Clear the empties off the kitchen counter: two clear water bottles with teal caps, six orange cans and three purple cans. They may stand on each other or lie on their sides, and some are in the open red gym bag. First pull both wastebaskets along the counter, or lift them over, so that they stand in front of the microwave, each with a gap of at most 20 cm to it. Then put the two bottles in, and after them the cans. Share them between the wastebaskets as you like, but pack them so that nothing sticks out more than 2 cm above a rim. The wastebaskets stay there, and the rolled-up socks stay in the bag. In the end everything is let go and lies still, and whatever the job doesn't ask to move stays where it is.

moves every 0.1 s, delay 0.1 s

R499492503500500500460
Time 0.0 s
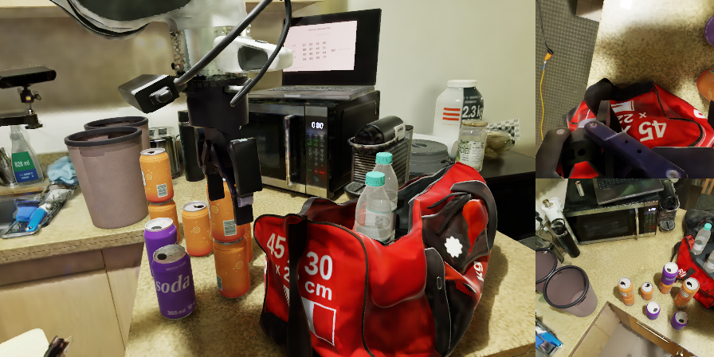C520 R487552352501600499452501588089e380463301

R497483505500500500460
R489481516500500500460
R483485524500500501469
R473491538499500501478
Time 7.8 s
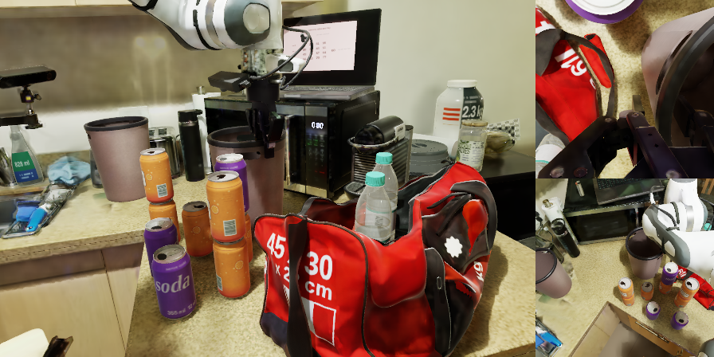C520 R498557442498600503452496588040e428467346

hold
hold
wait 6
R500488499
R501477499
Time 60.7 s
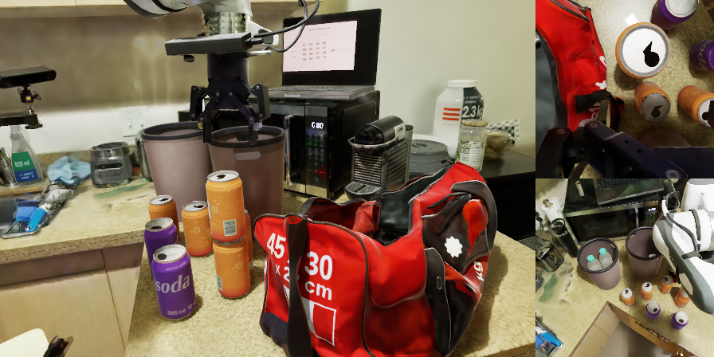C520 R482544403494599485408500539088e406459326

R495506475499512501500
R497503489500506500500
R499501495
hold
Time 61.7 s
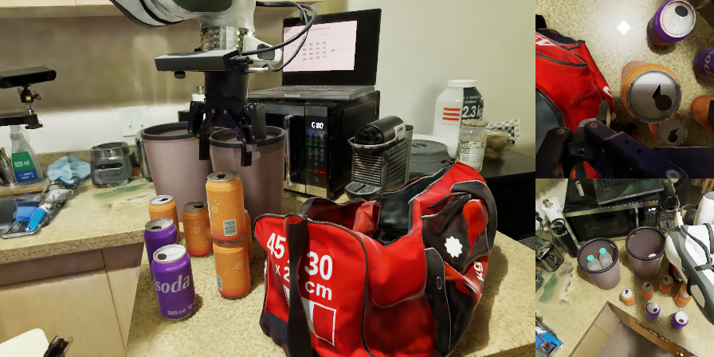C520 R480551394490598486415499552088e403458322

R499522497
R500517497
R501508498500500499460
R501503499500500499460
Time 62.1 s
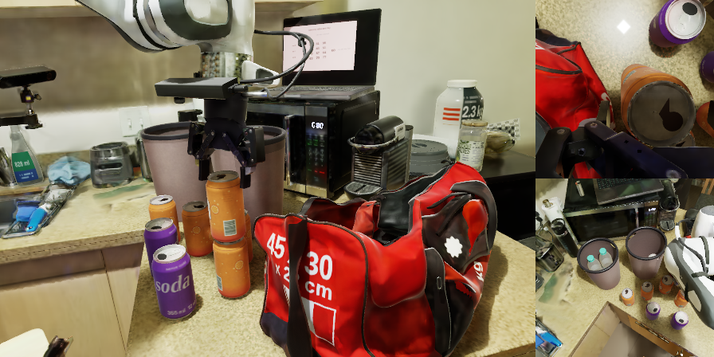C520 R479559393490599486415499552087e403458323

R500500500499500500460
R500500499499500500464
R500500499499500500474
R501501500500500500481
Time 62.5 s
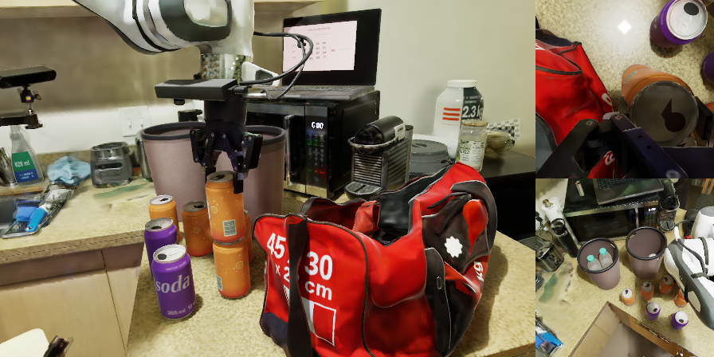C520 R479559393490598485415499552058e403458323

R500501500500500500481
R500501500500500500481
R500489500
R500478500
R500461501500501500490
R500454502500502500490
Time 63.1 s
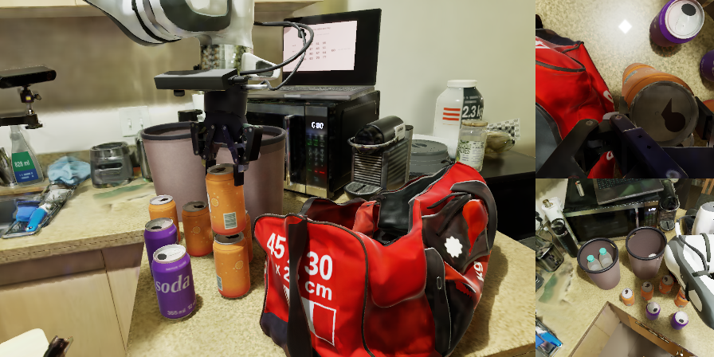C520 R480554393491599486415500553058e403458322

R501458513500508500490
R502466521500512500490
R501468538500516499490
R500464548500520498490
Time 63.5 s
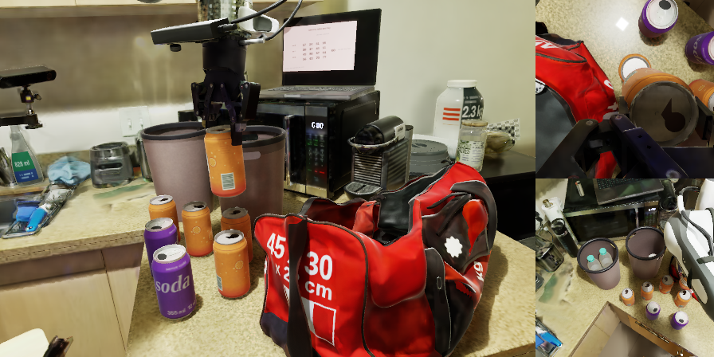C520 R481538400491599488423501564058e403458324

R496462556501520498490
R495465557502519499490
R494471558504519501490
R492473560505519502490
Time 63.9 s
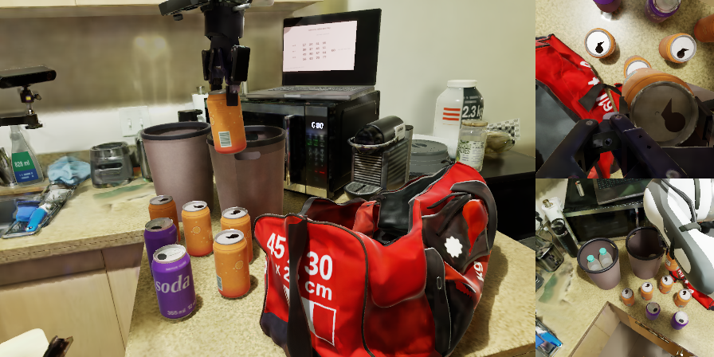C520 R479524422491599493445500583058e412460333

R492484560502518503490
R494493560500518503490
R497504555497516504490
R500507548496514503490
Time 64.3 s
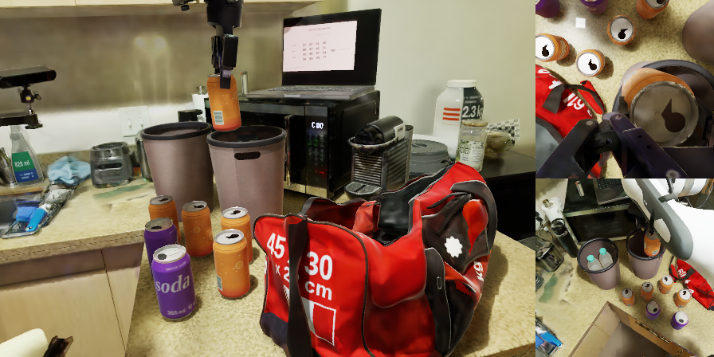C520 R476519447486599499469496595058e423466347

R499504533496510502490
R499501524498506501490
R499497508499503501490
R500497501
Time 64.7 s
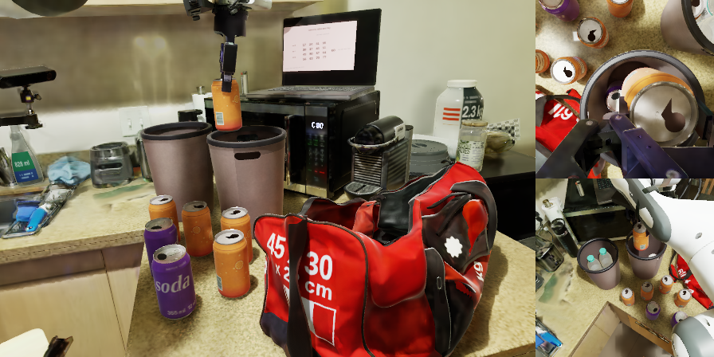C520 R476522460483599497482499598058e431475359

hold
hold
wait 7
R500511500
R501522500500500502490
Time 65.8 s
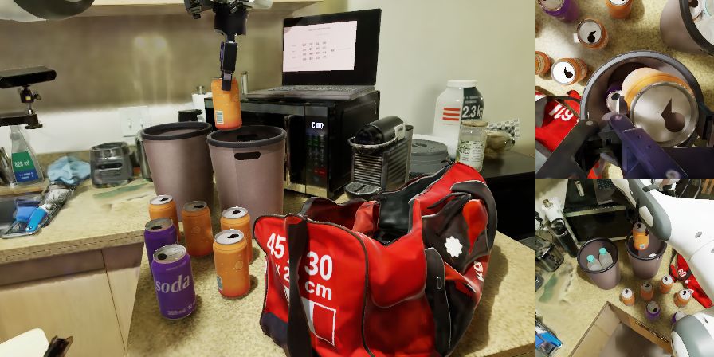C520 R476522460482598497482500598058e431475360

R502534501500500503490
R503536500
R502537501500500501490
R500537501
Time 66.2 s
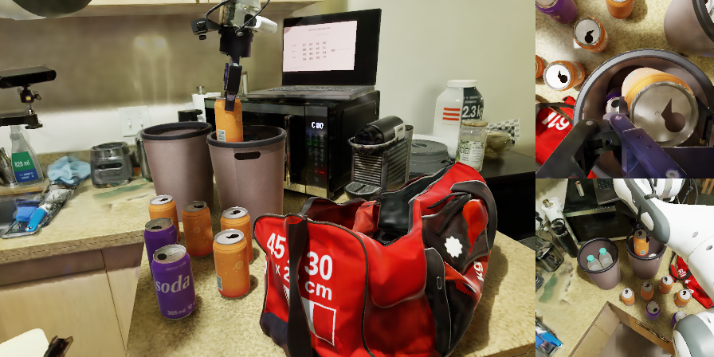C520 R476535460479598496482500598058e432475359

R500536500
R501536500
R500536500
R500536500
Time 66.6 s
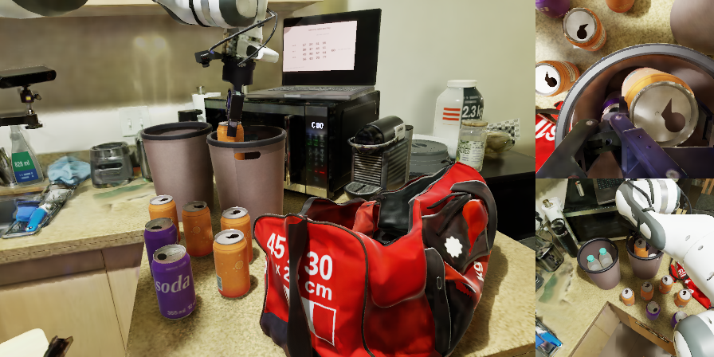C520 R476550460479598496482500598058e432475359

R500537500
R501537501
R501537501
R500537501
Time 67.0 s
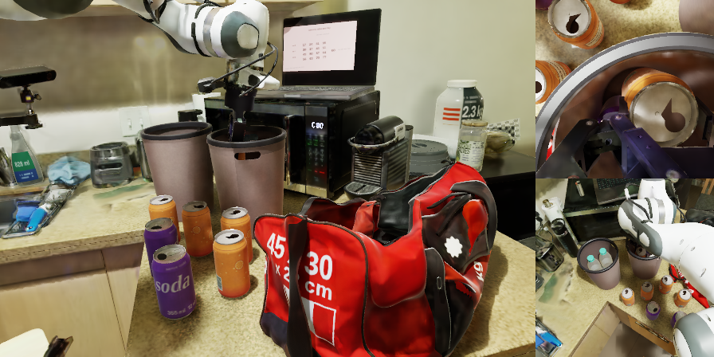C520 R476567460479598496482500598058e433476360

R500537501
R500537502
R501531501
R501526501
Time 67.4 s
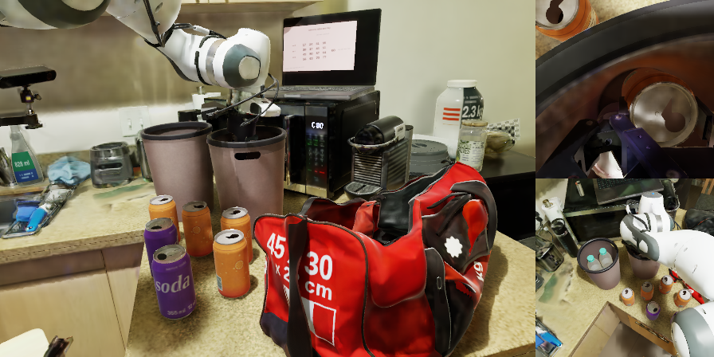C520 R476580460479598496483500598058e434478362

R501518501
R501515501
R501508501500500500515
R501503501500500500515
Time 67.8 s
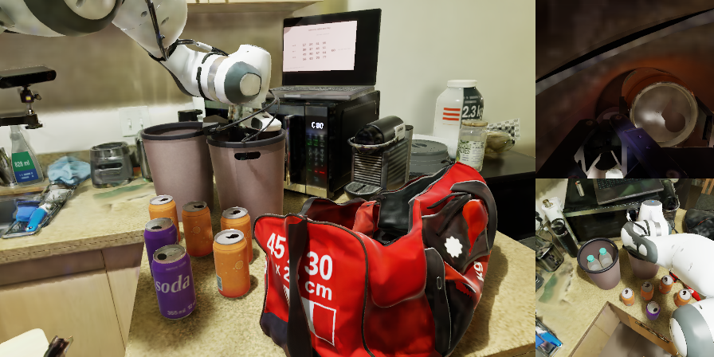C520 R476587460479598496483500598058e436480363

R500500501500500500515
R500500501500500500507
hold
hold
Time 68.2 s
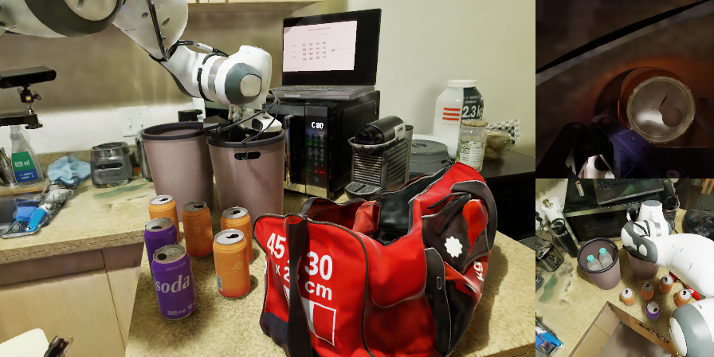C520 R476587460479598496483500598073e436480363

hold
R500490500
R500479500
R499460499
R498451499
R498442499
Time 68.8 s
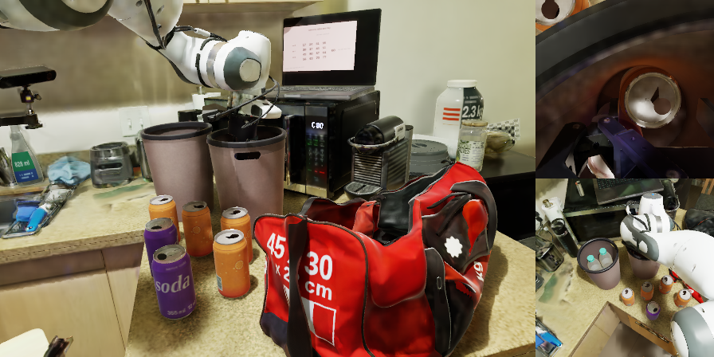C520 R477576460479598497483500598073e434478362

R499438499
R499438499
R499441499
R498455499500500501515
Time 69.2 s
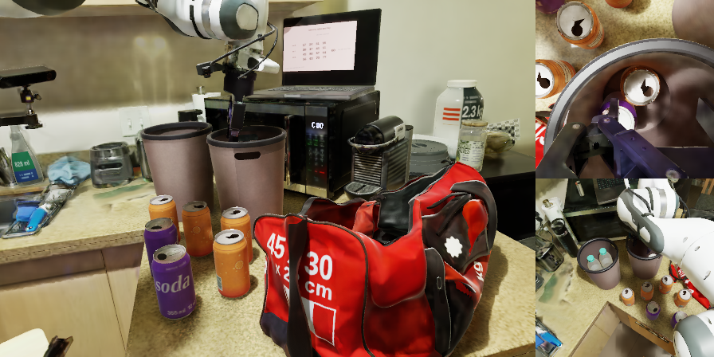C520 R477551460479598497483500598073e431475359

R498465499500500501515
R490480494500498499513
R482488489501496498500
R469497480503494496500
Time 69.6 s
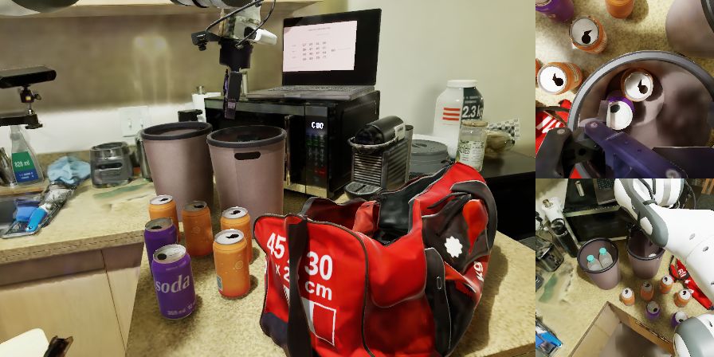C520 R474538459479598497481499598088e429473356

R464501476506493494500
R461515473507492493500
R462524474508491493500
R463540476507491494500
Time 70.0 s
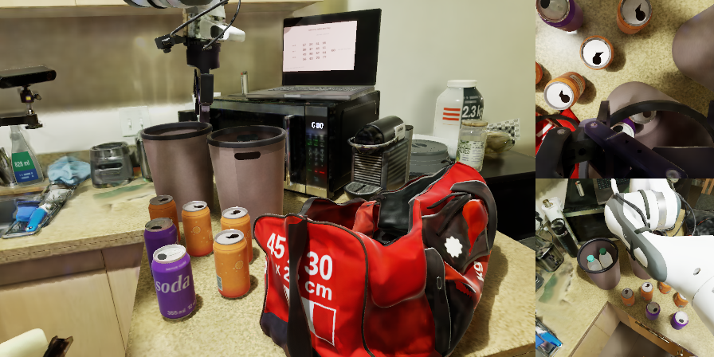C520 R458542449488599503467493594088e413462340

R463547477507491495500
R462553484503492496500
R465554491499493497500
R471548501494495499500
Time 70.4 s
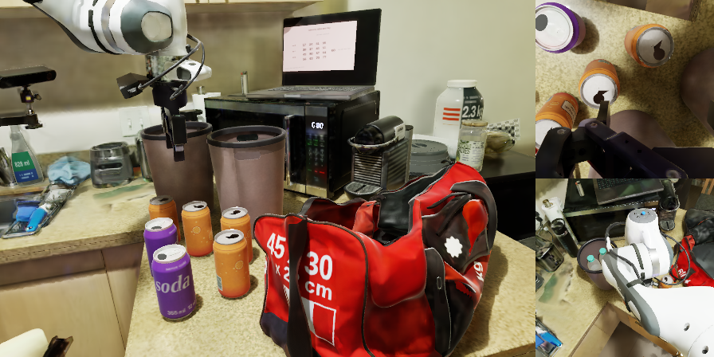C520 R444559442492599507457491590088e405459332

R478542507492497501500
R486529508494498501500
R491519505496499500500
R496506500
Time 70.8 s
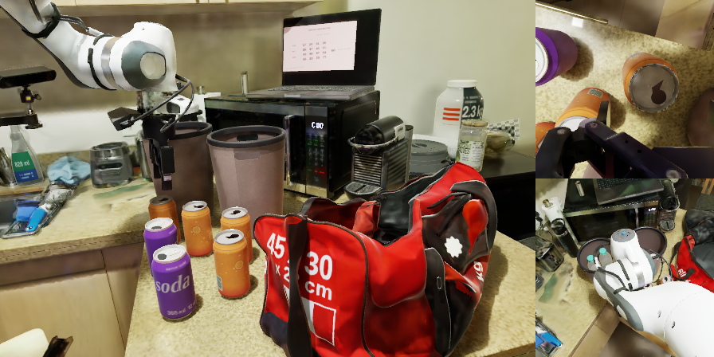C520 R435575443491600497453498588088e409461340

R498502499
hold
hold
R500510499
R499519499
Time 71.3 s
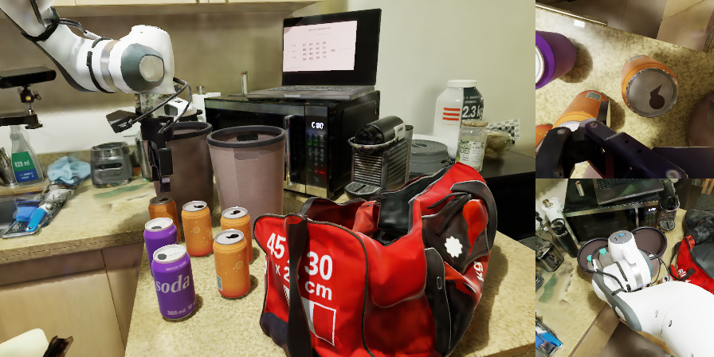C520 R434576443492600496453499588088e409462341

R499528500
R498529500
R498522499
R498517499
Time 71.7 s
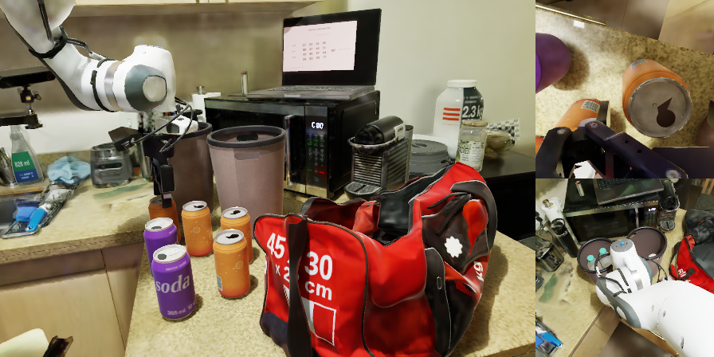C520 R434587443492600496453499588088e411463344

R499507500500500500460
R500503501500500500460
R501500501500500500460
R500500500500500499464
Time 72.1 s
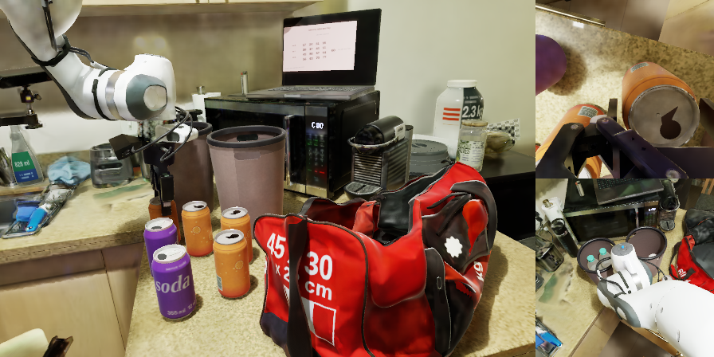C520 R434589443492600496453499588065e412463346

R500501499500500500474
R500501499500500500481
R500501499500500500481
R500501499500500500481
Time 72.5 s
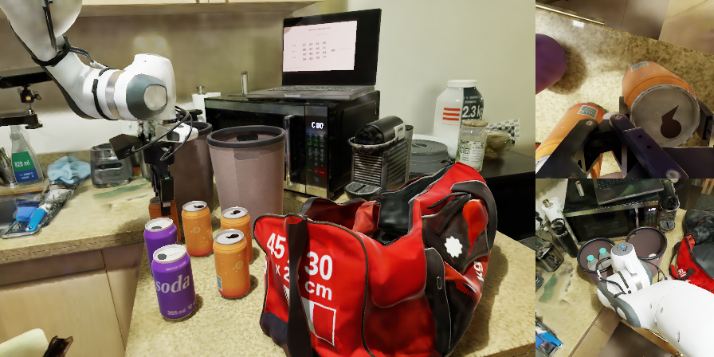C520 R434589443492600496453499588058e412463345

R500489499
R500477499
R500453500
R500438500
R502430501500499500490
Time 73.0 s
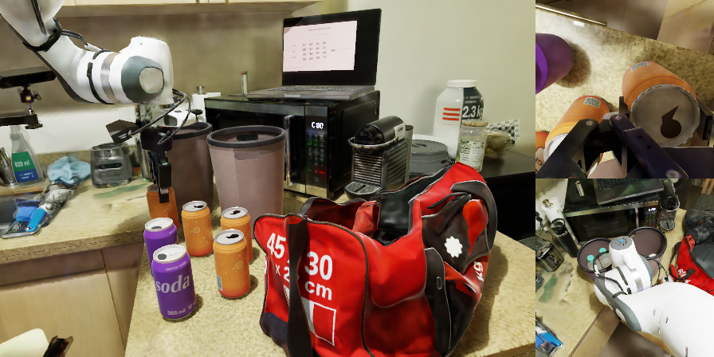C520 R434574443493600497453499588058e408461340

R503430501
R510432503500496500490
R515432504501494501490
R525435507503491500490
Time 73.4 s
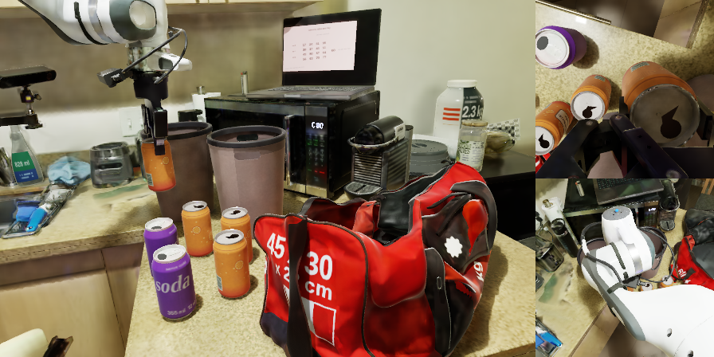C520 R437546445493600498448498585058e405460334

R530438508504489500490
R538446510505487498490
R543451513505485497490
R549465518505485495490
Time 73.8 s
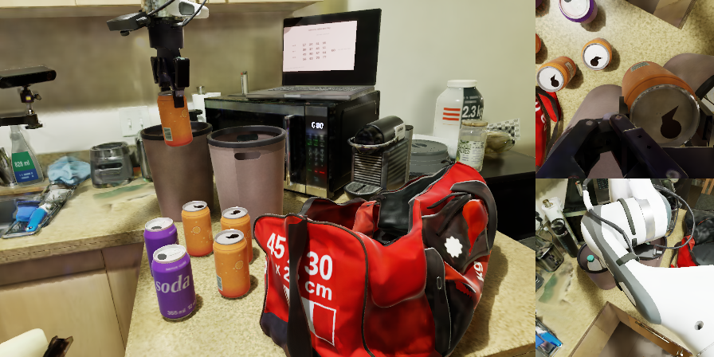C520 R450526448495600504435494576058e407460335

R550474521504485493490
R556490527502484493490
R559497531501482494490
R554505530498483497490
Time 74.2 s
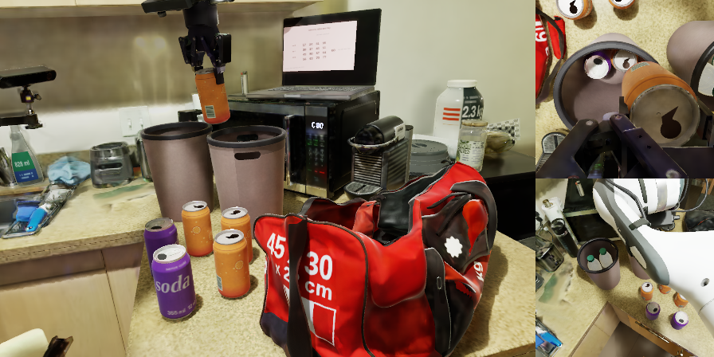C520 R471518458503600509418497558058e417464345

R546507526497484499490
R529504519497488499490
R521502514498492499490
R508498505499497499490
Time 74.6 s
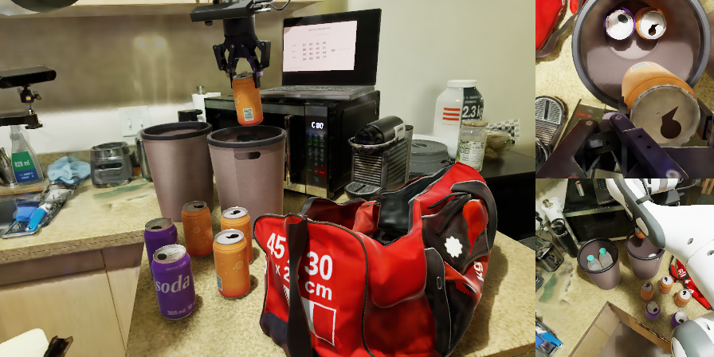C520 R488522468503600507408500540058e429474359

R502496502
R500497499
R499497499
R500498499
R500498499
R500498499
